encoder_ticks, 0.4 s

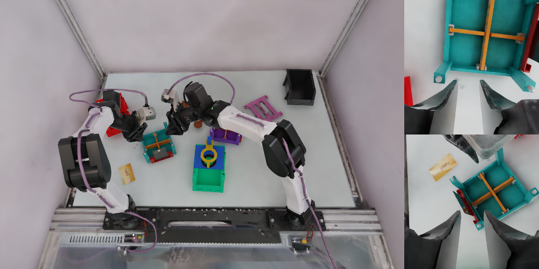R joints 47 120 97 -12 -37 -4, 307 167 174, 1 89 -45, 95 -15 -28, 28. L joints 9 96 67 -51 29 69, 324 299 92, 23 -47 -85, -89 -46 1, 25. Camera -174 13 968, 50 3 -87, 1 -100 -3
2582,3411,3156,1909,1622,2006,28,2150,3145,2807,1470,2381,2830,25

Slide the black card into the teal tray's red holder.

2648,3605,3481,1539,1571,1541,26,2294,3149,2991,1306,2379,2824,25
